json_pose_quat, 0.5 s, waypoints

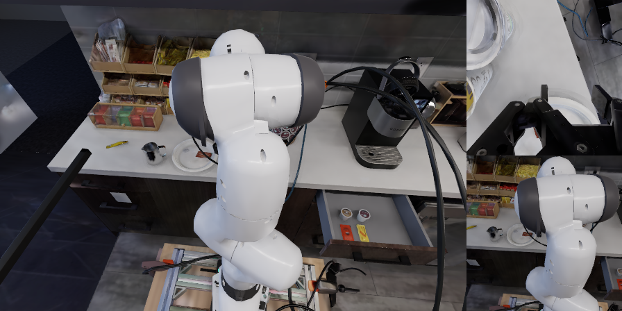R 458 115 135, 0 1 -100, -93 38 0, 55. Camera -204 2 852, 67 8 -74, 12 -99 0
{"arm": {"position": [0.458, 0.115, 0.135], "rotation": [0.003, -0.559, 0.829, 0.001], "gripper": 0.055}}

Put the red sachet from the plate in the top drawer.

{"arm": {"position": [0.540, 0.238, 0.087], "rotation": [-0.001, -0.647, 0.762, -0.002]}}
